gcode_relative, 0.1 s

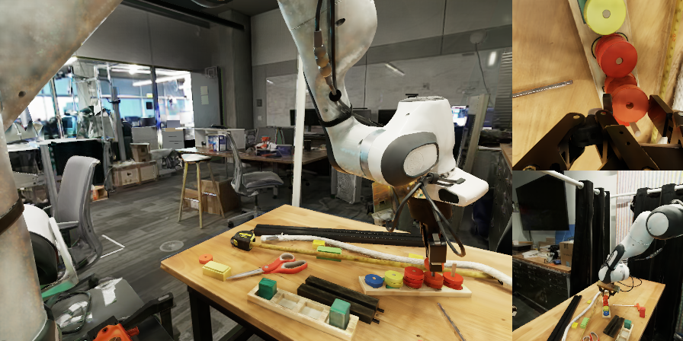R 687 -131 73, 25 -5 -97, 86 47 20, 35. Camera 58 -301 387, 64 74 -20, 76 -65 -2

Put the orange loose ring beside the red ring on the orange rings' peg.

G91 G1 X0.3 Y-0.2 Z-0.7 A0.0 B0.0 C0.0 S0.3
